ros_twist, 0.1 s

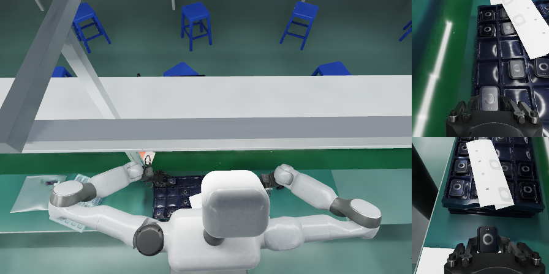R 273 -215 127, -4 50 -87, 99 11 1, 39. L 356 216 118, 10 -59 -80, -99 -3 -10, 39. Camera -95 41 1456, 49 -3 -87, -3 -100 1

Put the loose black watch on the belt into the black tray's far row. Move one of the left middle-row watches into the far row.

right_twist: {linear: {x: 0.090, y: 0.253, z: 0.050}, angular: {x: -0.07, y: 0.01, z: -0.12}}
right_gripper: {position: 0.028}
left_twist: {linear: {x: -0.001, y: 0.000, z: 0.006}, angular: {x: 0.00, y: 0.00, z: 0.00}}
left_gripper: {position: 0.028}
